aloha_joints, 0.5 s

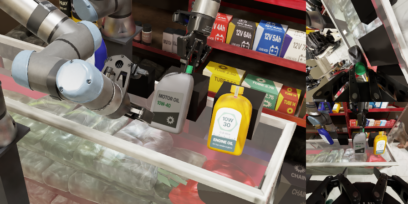R joints -88 -89 -117 -62 132 -88, 451 -327 229, 0 67 -74, 100 0 0, 87. L joints -105 -102 -106 -53 59 190, 479 -19 194, -1 -54 -84, 45 75 -49, 34. Camera 838 -1043 894, -33 72 -61, 90 44 3
[-1.826, -1.782, -1.854, -0.927, 1.022, 3.308, 0.39, -1.534, -1.561, -2.046, -1.075, 2.304, -1.529, 1.00]

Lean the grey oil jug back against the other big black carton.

[-1.823, -1.778, -1.873, -0.912, 1.022, 3.311, 0.00, -1.534, -1.561, -2.046, -1.075, 2.304, -1.529, 1.00]
